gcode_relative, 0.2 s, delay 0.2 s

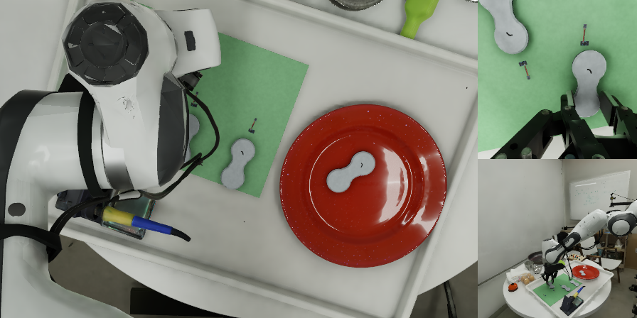R 749 95 37, 1 2 -100, 54 84 2, 34. Camera 725 -34 855, -15 2 -99, 2 -100 -3

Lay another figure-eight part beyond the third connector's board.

G91 G1 X0.0 Y0.0 Z-0.9 A0.0 B0.0 C0.0 S0.9
